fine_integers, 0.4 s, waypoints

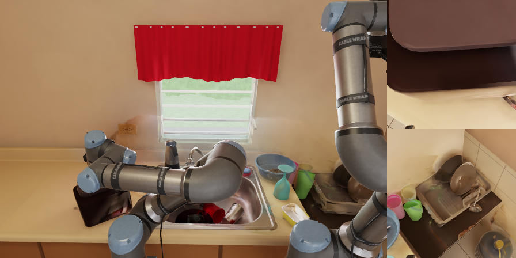R 289 -558 712, 43 -37 -82, -65 -76 0, 87. L 252 485 191, 26 15 -95, 51 -86 0, 87. Camera -640 66 875, 92 2 -40, 2 -100 0
28931,-55824,71212,26401,-9680,8266,8712,25187,48516,19060,-29202,-8021,-4564,8678

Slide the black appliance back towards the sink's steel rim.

28940,-55823,71197,26393,-9696,8249,8732,25000,48010,11009,-29021,-8879,-4150,8716
